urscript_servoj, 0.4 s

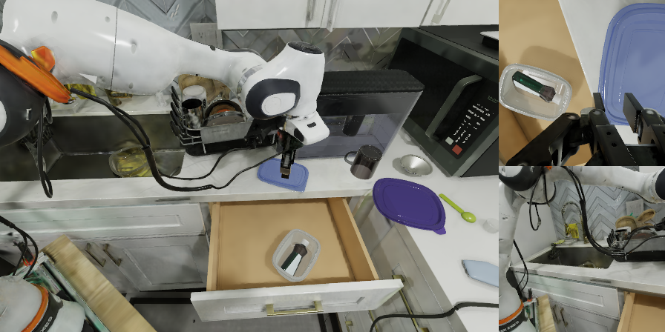R joints -3 28 -27 -89 15 115 38, 626 -286 72, 0 0 -100, 95 32 0, 27. Camera 171 -476 566, 58 41 -70, 58 -81 0
servoj([-0.0523, 0.4809, -0.4675, -1.5539, 0.2555, 2.0127, 0.6640])
rq_move(176)

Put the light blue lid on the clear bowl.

servoj([-0.0176, 0.4395, -0.4775, -1.5990, 0.2502, 2.0204, 0.7466])
